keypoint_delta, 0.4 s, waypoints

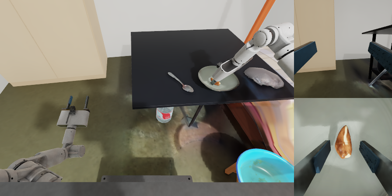R 389 514 588, -1 93 38, 86 -19 48, 54. L -425 659 583, 0 -23 97, 100 0 0, 94. Base. Camera 1282, 0 75 66, 100 0 0

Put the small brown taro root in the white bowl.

R500498500505499502497501498 L500500500500500500500500500 B500500500
